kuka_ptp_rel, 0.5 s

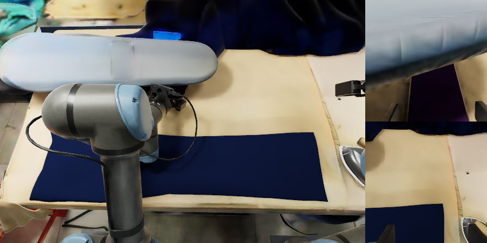R joints -73 -55 -111 -79 83 15, 375 -380 413, 45 -1 -89, 0 -100 1, 87. L joints -91 -132 -127 41 76 11, 624 106 22, 77 -28 -58, -34 -94 0, 88. Camera 15 5 960, 46 5 -89, 3 -100 -5

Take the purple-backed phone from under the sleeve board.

L: PTP_REL {A1 -0.12, A2 -0.60, A3 0.73, A4 -0.09, A5 0.09, A6 -0.08}
